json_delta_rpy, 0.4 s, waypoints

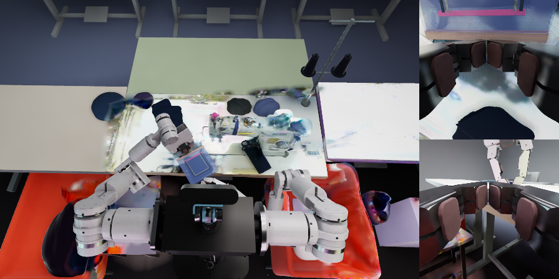R 312 47 25, 61 79 8, 79 -61 0, 17. L 500 151 7, 10 -16 -98, -51 84 -19, 13. Camera -129 -10 1393, 46 2 -89, 2 -100 -1

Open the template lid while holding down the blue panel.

{"right": {"position": {"x": 1.2, "y": 1.2, "z": 9.5}, "rotation": {"roll": 6.7, "pitch": -5.1, "yaw": 0.1}}, "left": {"position": {"x": -1.1, "y": -3.6, "z": -0.8}, "rotation": {"roll": -0.1, "pitch": 0.0, "yaw": -0.3}}}
